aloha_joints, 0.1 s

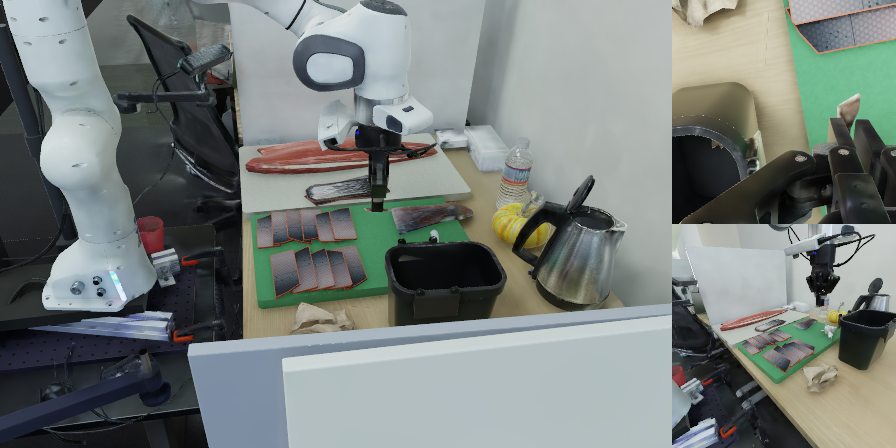R joints 0 -2 -16 -127 1 127 -5, 509 -143 207, 1 0 -100, 22 98 0, 10. Camera 285 -944 741, 15 81 -57, 98 -18 0
[0.004, -0.038, -0.278, -2.212, 0.015, 2.216, -0.084, 0.11]

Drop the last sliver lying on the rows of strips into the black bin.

[-0.023, 0.035, -0.304, -2.128, 0.045, 2.197, -0.156, 0.00]
